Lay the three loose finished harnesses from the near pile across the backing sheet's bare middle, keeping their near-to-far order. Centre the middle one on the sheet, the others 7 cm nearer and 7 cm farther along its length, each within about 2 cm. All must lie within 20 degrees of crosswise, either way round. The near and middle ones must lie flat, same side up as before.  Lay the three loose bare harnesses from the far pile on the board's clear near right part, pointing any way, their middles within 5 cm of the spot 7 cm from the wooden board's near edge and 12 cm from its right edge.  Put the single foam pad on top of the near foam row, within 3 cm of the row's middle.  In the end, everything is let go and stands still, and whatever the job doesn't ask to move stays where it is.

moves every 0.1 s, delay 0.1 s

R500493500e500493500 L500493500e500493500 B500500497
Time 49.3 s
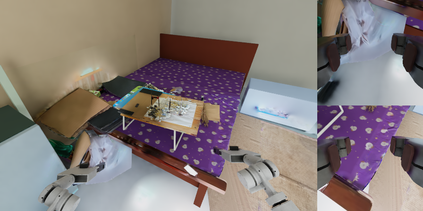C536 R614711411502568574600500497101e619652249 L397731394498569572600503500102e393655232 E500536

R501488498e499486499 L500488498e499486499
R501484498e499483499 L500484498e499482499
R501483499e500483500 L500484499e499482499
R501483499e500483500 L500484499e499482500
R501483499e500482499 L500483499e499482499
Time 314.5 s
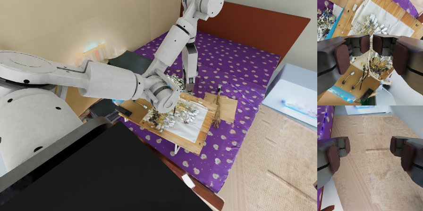C550 R705698279553568550568500427101e596644162 L543647395512599500500500400016e494595352 E545550

L516505446500519500500e500516486
L516510445500520500500e496518490
L514521451501523500500
L512530455500525500500
L509540462499525500500e482525499
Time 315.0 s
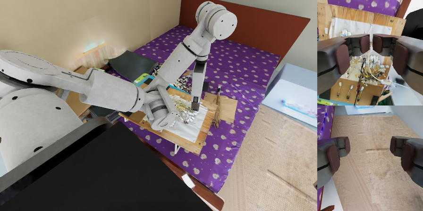C550 R705698279553568550568500427101e596644162 L551653368511599496462500408016e494604344 E545550

L507548470500525500500e475525508
L504552478501525501500
L503553482500523501500
L500548487500519501500
L500540490500516500500e481509512
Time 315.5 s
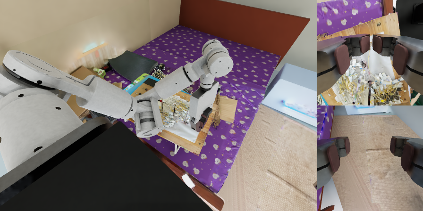C550 R705698279553568550568500427101e596644162 L556675354509599491427500432016e486615343 E545550

L500529494500508500500e485505512
L497522500
L499520499
L499519499
L499510500
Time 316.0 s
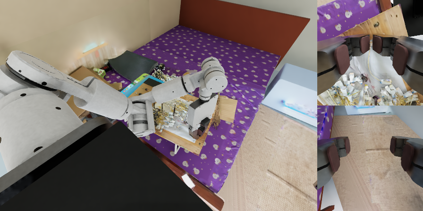C550 R705698279553568550568500427101e596644162 L557691351507599490418500443016e479619346 E545550

L499503500e497499505
Le498498505
hold
hold
hold
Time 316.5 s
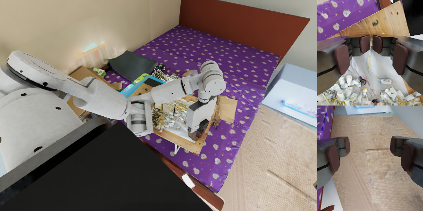C550 R705698279553568550568500427101e596644162 L556694351507599490418500443016e477620347 E545550

L498501498
L497501495
L497501494
L498501495
L499501497
Le498498505
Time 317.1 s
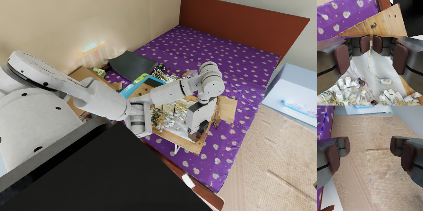C550 R705698279553568550568500427101e596644162 L556694349508599490418500443016e477621346 E545550

Le498498505
hold
hold
hold
L500500500500500500508
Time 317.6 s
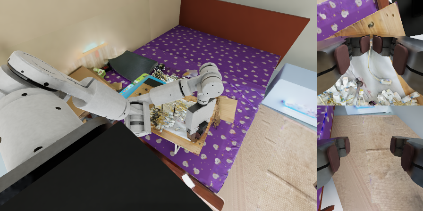C550 R705698279553568550568500427101e596644162 L554694348506599490418499443016e476621347 E545550

L500499500500500500508
L500496500500500500508
L500495500500500500505
L500489500500500500514
L500483500500500500518
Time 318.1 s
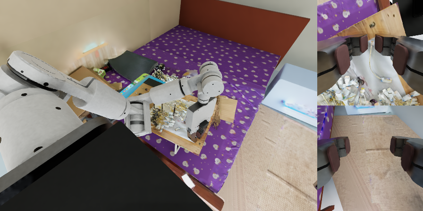C550 R705698279553568550568500427101e596644162 L555693349507599490418500443032e477619348 E545550

L500475504500498500505e506488510
L499470507500496501500e507485512
L498455513501493501500
L498444515501491500505
L497441519501491500507
